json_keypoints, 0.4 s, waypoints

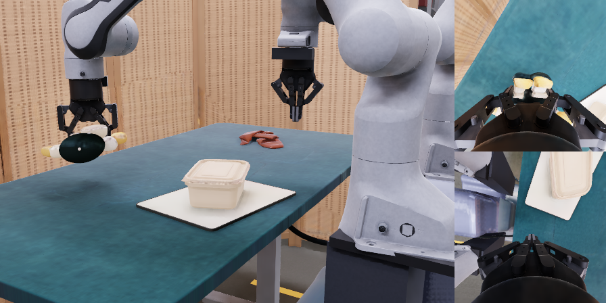R 283 26 172, 0 0 -100, 97 26 0, 1. L 685 323 102, -1 -1 -100, -72 -70 1, 70. Camera -232 1062 340, 56 -80 -22, -82 -57 0
{"right": {"points": [282.7, 25.5, 292.3, 272.7, 23.2, 172.2, 293.4, 28.8, 172.3]}, "left": {"points": [686.0, 323.2, 222.0, 652.2, 291.1, 102.6, 717.1, 354.0, 101.5]}}

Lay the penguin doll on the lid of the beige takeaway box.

{"right": {"points": [282.7, 25.5, 292.3, 273.1, 23.3, 172.2, 292.9, 28.6, 172.3]}, "left": {"points": [538.1, 266.9, 252.7, 517.8, 252.0, 132.7, 557.4, 283.1, 132.7]}}
